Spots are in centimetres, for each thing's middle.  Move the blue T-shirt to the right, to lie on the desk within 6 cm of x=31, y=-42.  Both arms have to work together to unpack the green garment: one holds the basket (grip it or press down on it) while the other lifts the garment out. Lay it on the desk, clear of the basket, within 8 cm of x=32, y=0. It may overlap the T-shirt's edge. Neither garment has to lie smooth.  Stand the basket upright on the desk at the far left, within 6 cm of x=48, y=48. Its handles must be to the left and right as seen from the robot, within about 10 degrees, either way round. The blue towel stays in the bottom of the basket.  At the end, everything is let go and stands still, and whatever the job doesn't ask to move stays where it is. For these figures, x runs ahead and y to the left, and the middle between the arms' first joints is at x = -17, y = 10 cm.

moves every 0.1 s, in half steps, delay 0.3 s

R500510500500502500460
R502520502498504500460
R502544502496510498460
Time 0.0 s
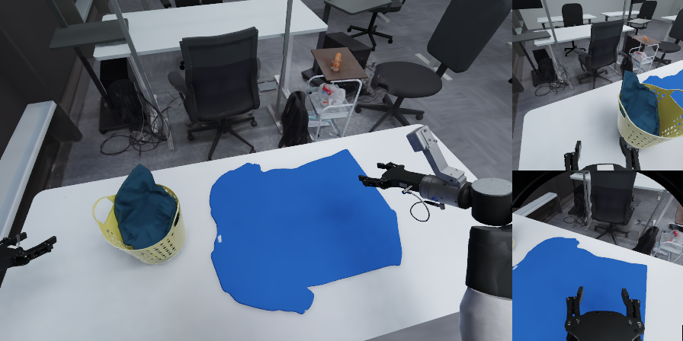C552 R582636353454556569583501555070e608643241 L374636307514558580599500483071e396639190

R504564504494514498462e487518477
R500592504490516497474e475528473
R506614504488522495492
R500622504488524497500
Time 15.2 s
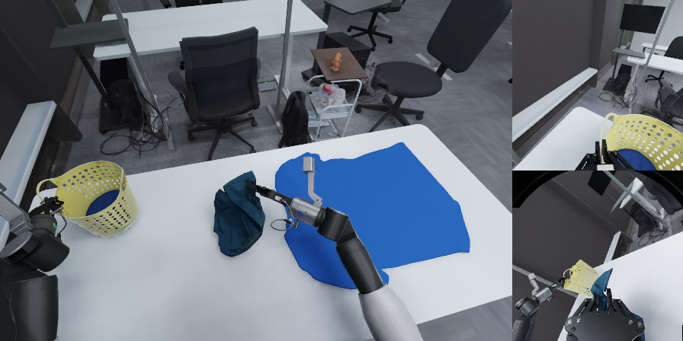C552 R498652354415509553535584541013e582658246 L352650340444544570574489567003e408648221

R553524513
R542518508
R532514508
R516508503
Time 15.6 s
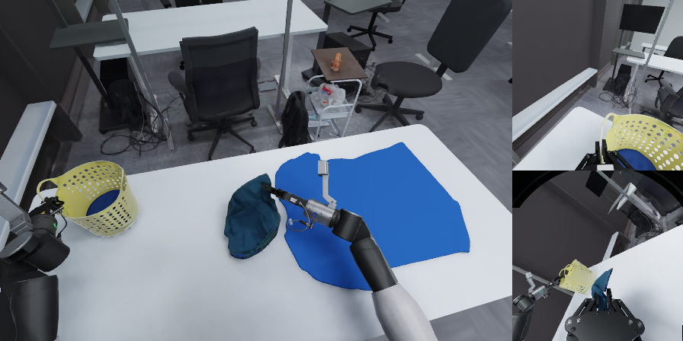C552 R509659357415509553535584541013e588656245 L352650340444544570574489566003e408648221

R506504500
hold
hold
R502502500500500498540 L500500500500500500538
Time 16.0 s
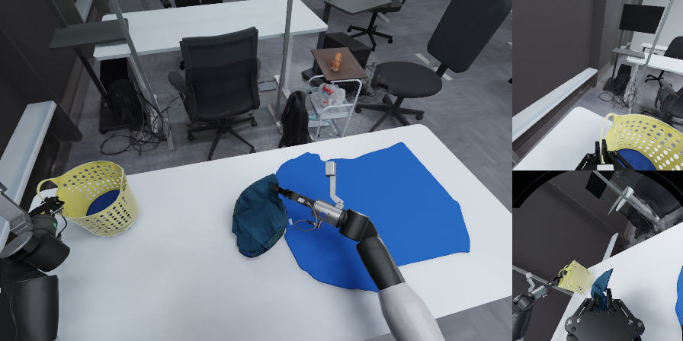C552 R514660358416508553534585541013e590655245 L352650340444544570574489566003e408648221

R502502500500500498540 L500500500500500500538
R500496498500500500539 L498502500500500498528
R498494498500500502519 L498502500500500498509
R498494500500500502507
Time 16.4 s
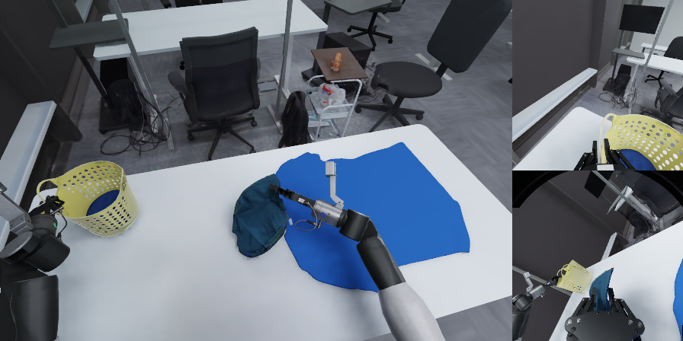C552 R514661358416509553535584541031e590655245 L352650340444543570574488566022e408648221

R500496500
hold
hold
hold
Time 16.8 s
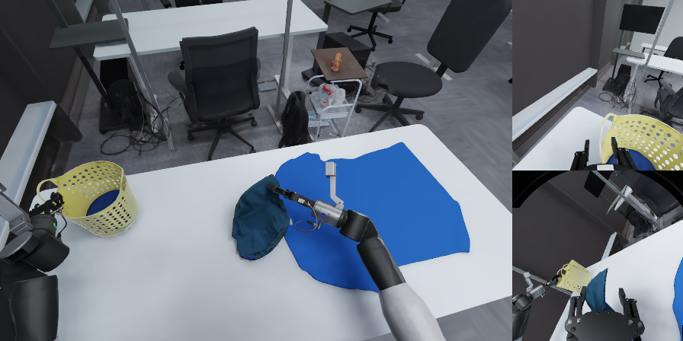C552 R514661358416510553535584541060e591655245 L352650340444544570574488566040e408648221

R506500494 L504488496
R515498491 L506476492
R535496478 L513444481
R552494469 L522422473
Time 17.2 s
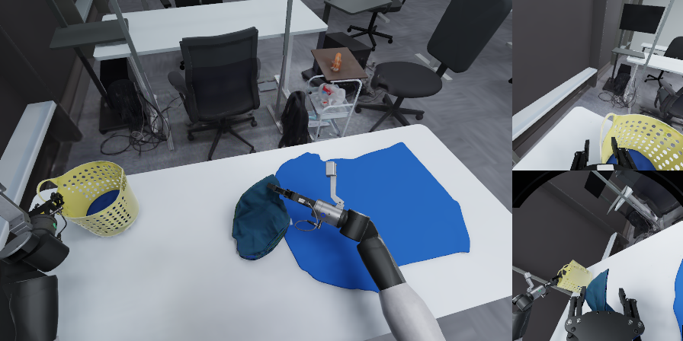C552 R514661358416509553535584541060e591655244 L353650340444544570574488566040e408648221

R566480462 L528412465
R573464456 L534418458
R564456461 L526440467
R552460469 L515462481
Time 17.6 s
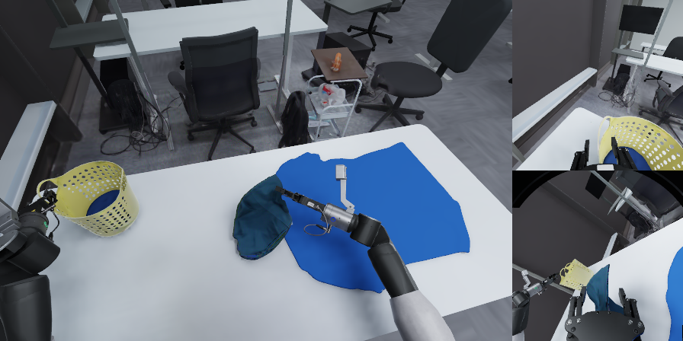C552 R522659353416509553534585540060e596653240 L356639335444545570574488566040e409649222

R533474480 L507484490e483492489
R521486487 L502492498e475488485
R508494494 L496498496
R504498498
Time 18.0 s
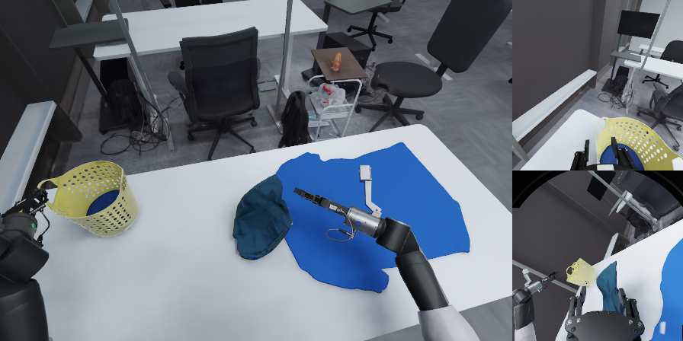C552 R533650346416509553534585541060e603650232 L361629330445544571574487566040e411650223

hold
hold
hold
hold
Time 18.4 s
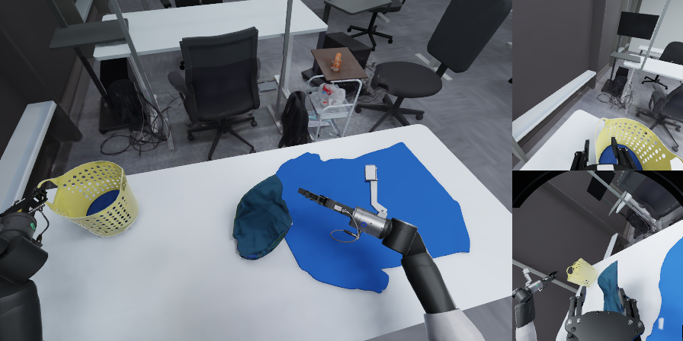C552 R535649345416509553535585540060e604649231 L361628329445544571574487566040e408648221

hold
hold
hold
hold
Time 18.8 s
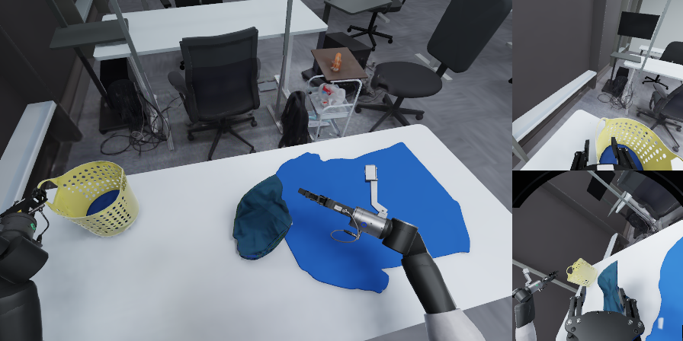C552 R535649345416509553535585540060e604649231 L361628329444544570574488566040e408648221

hold
hold
hold
hold
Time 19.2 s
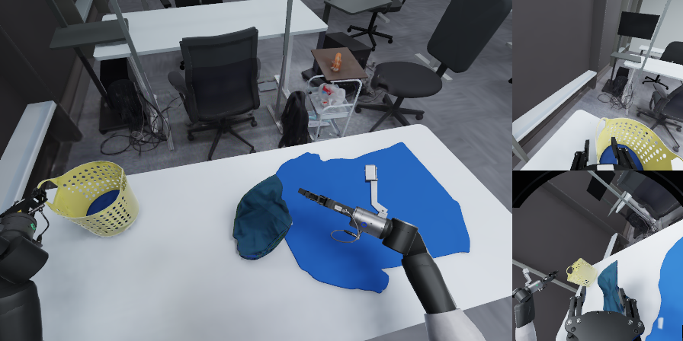C552 R535649345416509553535585540060e604649231 L361628329444544570574488566040e408648221

hold
hold
hold
hold
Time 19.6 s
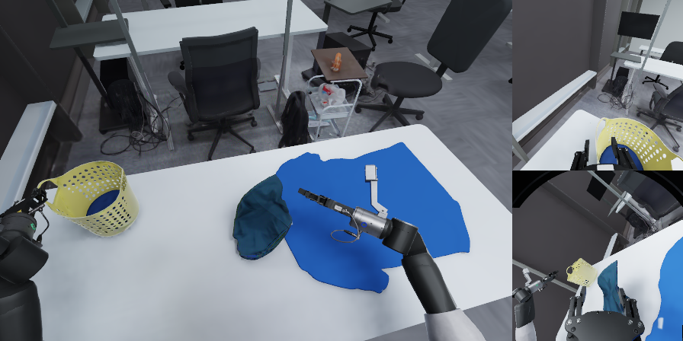C552 R535649345416509553535585540060e604649231 L361628329444544570574488566040e408648221

done
